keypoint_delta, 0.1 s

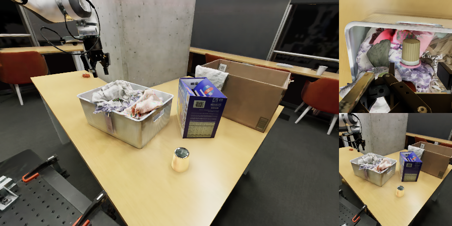R -326 235 719, 15 98 -11, 42 4 91, 64. Camera 475, 3 52 85, 100 -7 0

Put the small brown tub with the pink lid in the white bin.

R502499503498501502498500502
